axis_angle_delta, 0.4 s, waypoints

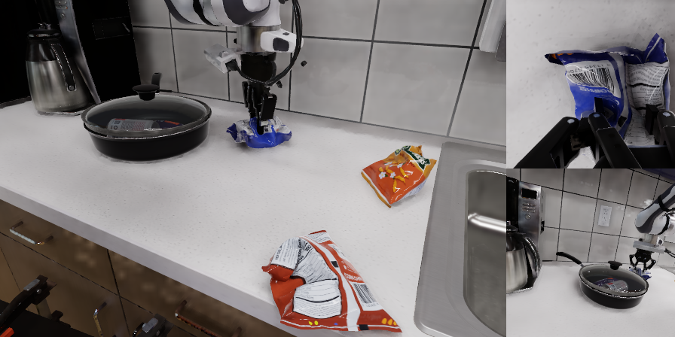R 682 -78 37, 0 0 -100, 74 67 0, 39. Camera -10 -328 323, 82 31 -47, 35 -94 -1

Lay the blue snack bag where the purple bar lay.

position: 0.0 0.1 6.4; rotation: -0.55 0.13 -0.82 0.3; gripper: 3.8
